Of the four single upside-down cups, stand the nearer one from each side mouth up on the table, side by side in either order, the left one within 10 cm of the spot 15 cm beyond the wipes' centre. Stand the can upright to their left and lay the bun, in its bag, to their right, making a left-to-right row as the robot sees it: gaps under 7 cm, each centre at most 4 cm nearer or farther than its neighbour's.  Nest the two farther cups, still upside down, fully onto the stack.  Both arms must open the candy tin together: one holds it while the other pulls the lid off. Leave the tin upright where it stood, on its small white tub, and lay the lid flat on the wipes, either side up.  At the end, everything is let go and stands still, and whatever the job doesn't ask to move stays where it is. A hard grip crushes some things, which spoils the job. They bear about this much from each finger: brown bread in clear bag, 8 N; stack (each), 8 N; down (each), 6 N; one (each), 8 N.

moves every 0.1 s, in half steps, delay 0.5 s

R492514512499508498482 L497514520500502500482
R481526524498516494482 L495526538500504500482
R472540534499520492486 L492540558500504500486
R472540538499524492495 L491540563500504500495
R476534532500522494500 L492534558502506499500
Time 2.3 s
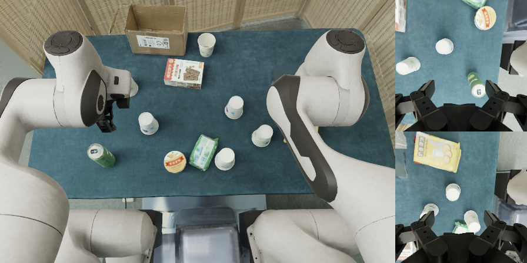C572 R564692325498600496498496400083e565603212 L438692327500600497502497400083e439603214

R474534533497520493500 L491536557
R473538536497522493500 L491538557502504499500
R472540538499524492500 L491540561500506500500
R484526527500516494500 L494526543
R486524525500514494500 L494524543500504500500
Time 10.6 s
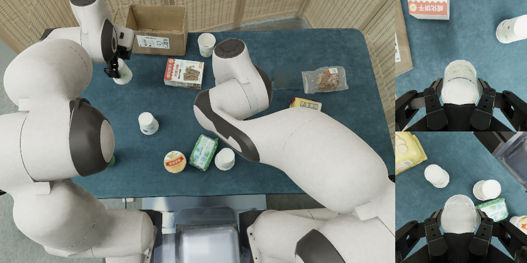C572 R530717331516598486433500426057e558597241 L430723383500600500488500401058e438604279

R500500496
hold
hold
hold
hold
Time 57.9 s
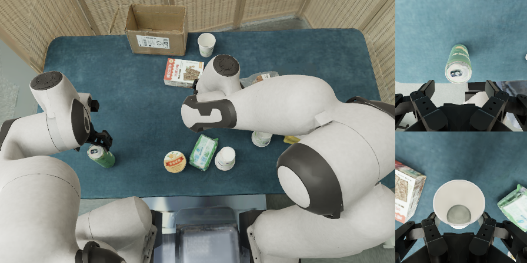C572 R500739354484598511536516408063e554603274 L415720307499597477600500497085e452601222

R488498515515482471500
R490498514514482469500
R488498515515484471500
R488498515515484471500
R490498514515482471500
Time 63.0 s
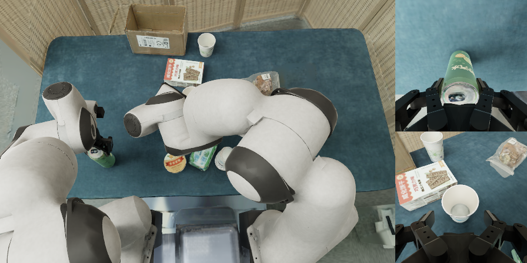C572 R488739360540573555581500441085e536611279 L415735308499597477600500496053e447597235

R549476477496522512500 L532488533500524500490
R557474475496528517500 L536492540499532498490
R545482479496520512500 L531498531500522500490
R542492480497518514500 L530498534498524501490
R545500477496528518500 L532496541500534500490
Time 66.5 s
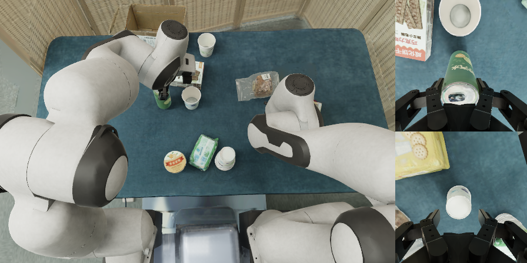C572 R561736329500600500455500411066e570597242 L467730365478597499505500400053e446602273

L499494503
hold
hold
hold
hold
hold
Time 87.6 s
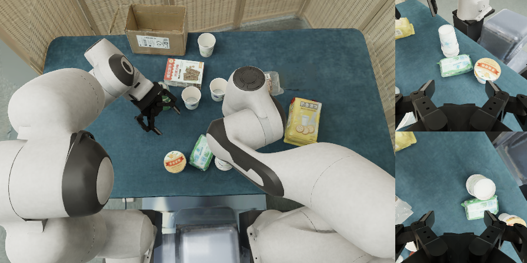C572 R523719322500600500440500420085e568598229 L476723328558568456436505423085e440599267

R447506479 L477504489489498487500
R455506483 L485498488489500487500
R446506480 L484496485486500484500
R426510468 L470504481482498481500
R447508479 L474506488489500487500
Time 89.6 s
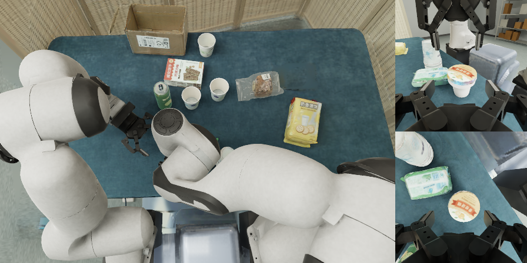C572 R482732304500600500440500420085e554597246 L466738314576530443440500420085e432615296

hold
hold
hold
hold
hold
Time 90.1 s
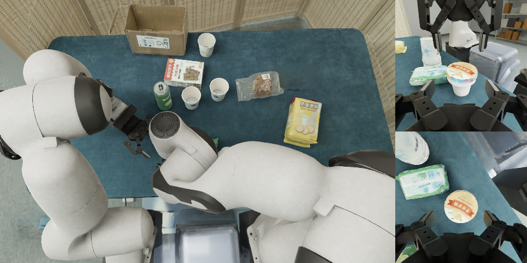C572 R480734303500600500440500420085e552598248 L466741314576530443440500420085e432616297

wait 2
R499512498 L511514489
R497522499 L524528478
R496532500 L534542466
R496532500 L538546465
R496530500 L539538468
R496528500 L542530469
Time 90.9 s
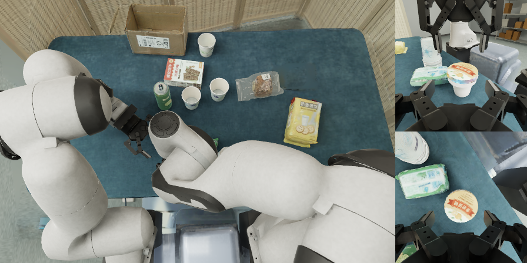C572 R480735303500600500440500420085e551598249 L467741313577529443440500420085e433616298

R498524501 L537522473
R501522502 L531518476
R501518502 L520514484
R500516500 L515512488
R500512500 L507506497
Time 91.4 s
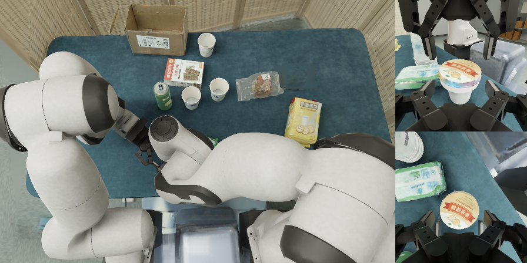C572 R479743303500600499440500420085e548599256 L477750304577529443440500420085e435618301

R500508500 L504504499
R501504502 L501502502500500500477
L498502501500500500477
R501500502502500499480 L498502501498500501481
R500500500502500499480 L498502501498500501490
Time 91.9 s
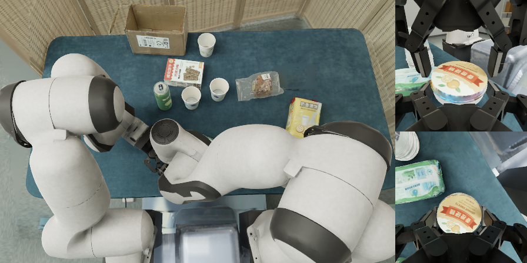C572 R479747303500600499440500420085e546600260 L482753300577529443440500420085e437619302

R500500500500500500484 L500502500500500500493
R500500500500500500491 L500502500500500500493
R500500500500500500491 L500502500500500500493
R500500500500500500491
R500494500
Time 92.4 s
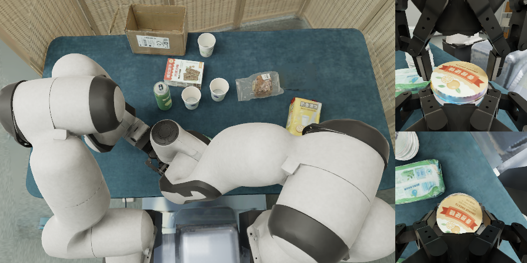C572 R479747303501600500440501420074e545601261 L482753300577529443440500420068e437619302

R500486500
R500474500
R500464500
R500456500
R501454497
R500456496 L500502500500500500517
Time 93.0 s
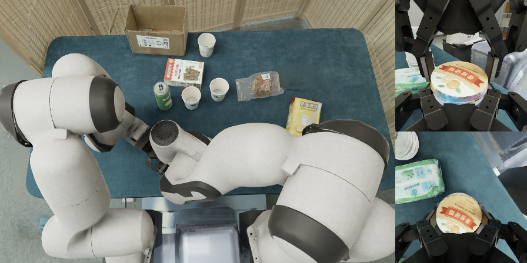C572 R479747303500600500440500420074e546600259 L482753300577529443440500420068e437619302

R500460496 L500502500500500500517
R517482504498494501490 L500502500500500500516
R533500515498488501490 L501496502500500500507
R555510528500484500490 L489488511
R561510533503480501490 L477482517
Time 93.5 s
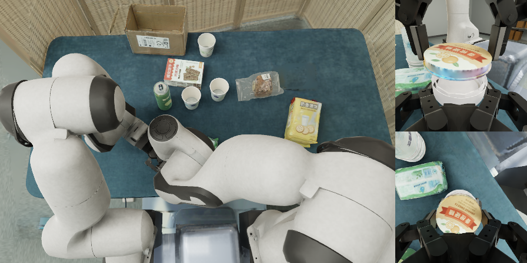C572 R479737303500600501440501420074e550598252 L483753300577529443440500420069e437620302

R539502520503486501490 L478486515
R537508518500488500490 L471480519
R544514522500482500490 L462476525
R548516525500486500490 L461474527
R532524518501492502490 L463464527
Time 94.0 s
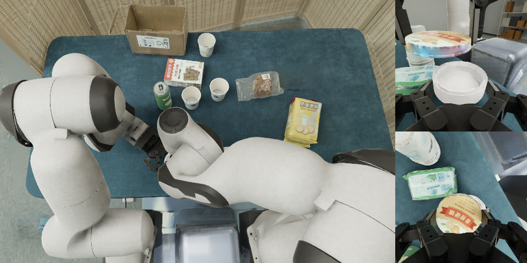C572 R489736308500600500450500413074e553597249 L481752302577530443440500420085e437619302

R514530510500494500490 L467456521
R519536512500494500490 L462448529
R519536512 L460442525
R509530507 L468442518
R503530503 L476440515
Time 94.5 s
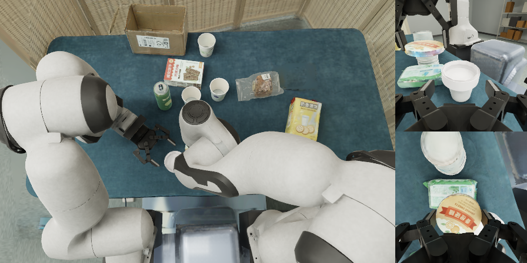C572 R499740313500600500460500408074e554597251 L472747308577529443441500420085e434617299

R504528505 L473436519
R507524506 L470436517
R504518505 L473446514
R501514504 L486472507
R501514504 L497494499
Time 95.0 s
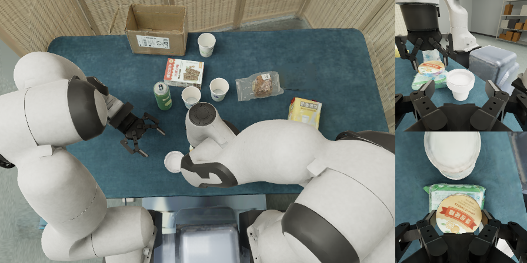C572 R502748314500600500462500407074e552599259 L464732315577529443440500420085e431612292

R501508504 L501504497
hold
R498498501500500500514
R498498501500500500511
R498498501500500500511
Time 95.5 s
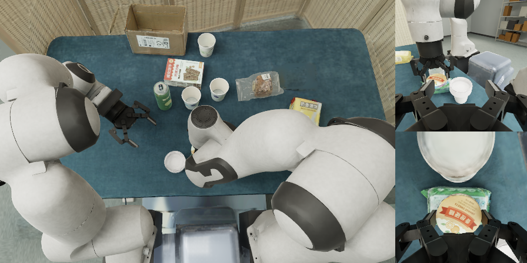C572 R503754315500600500462500407074e550600264 L459721318577529443440500420085e431608286

hold
R499482498
R500464500
R500438500
R501428497
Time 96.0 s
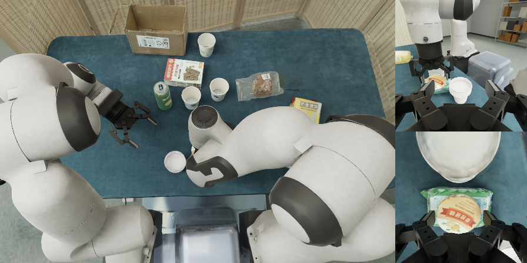C572 R503754316500600500462500407085e550600264 L460722318577529443440500420085e431608286

R500446496
R500450496
R501446497
R500434500
R499450496
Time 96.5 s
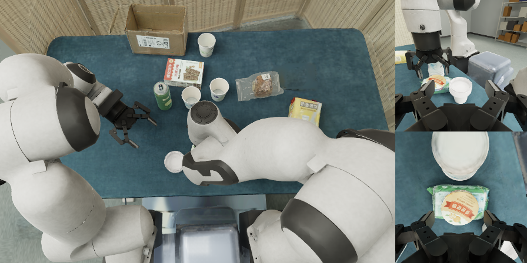C572 R503743316500600500462500407085e553598255 L460722318577529443440500420085e431608286

R500468496
R500474500
R500466500
R499472498
R499482498
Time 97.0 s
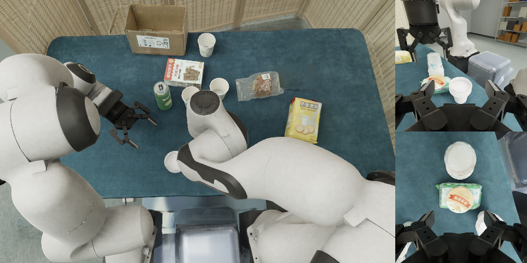C572 R503729316501600500462501407085e560597240 L460722318577529443440500420085e431608286

R500486500
R497484499
R499484498
R499484498
R499488498
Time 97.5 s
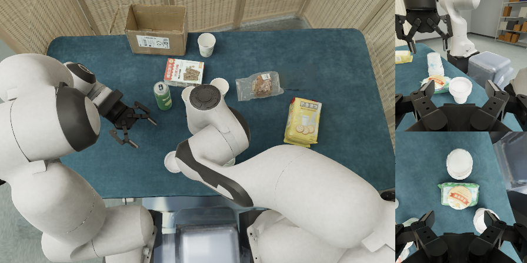C572 R503723316501600500462500407085e563597235 L459722318577529443440500420085e431608286

R499494498
hold
hold
hold
hold
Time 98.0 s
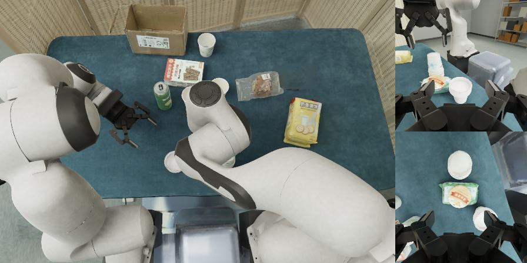C572 R503719316501600500462500407085e564597233 L459722318577529443440500420085e431608286

hold
hold
hold
hold
hold
hold
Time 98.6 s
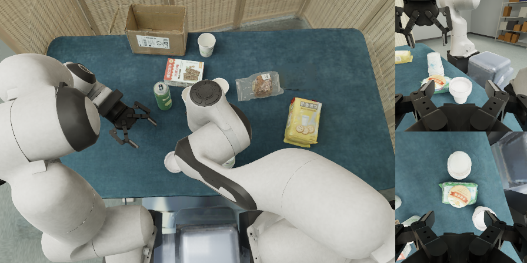C572 R503719315500600500462500407085e564597232 L459722318577529443440500420085e431608286

hold
hold
hold
hold
hold
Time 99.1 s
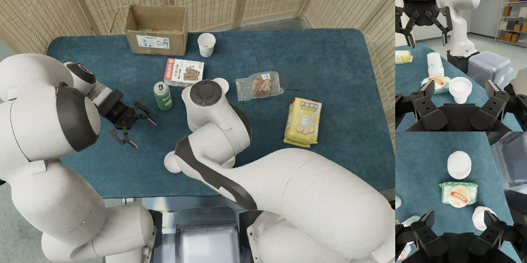C572 R503719315500600500462500407085e564597232 L459722318577529443440500420085e431608286

done
